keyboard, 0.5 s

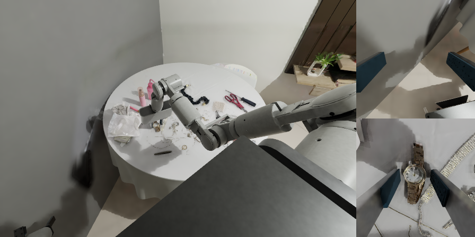R -118 699 605, -13 95 28, 90 0 43, 46. L -552 780 141, -32 69 64, 89 -1 46, 94. Base. Head -38 47. Camera 719, 0 73 68, 100 0 0

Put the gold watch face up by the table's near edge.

R> f5 x22
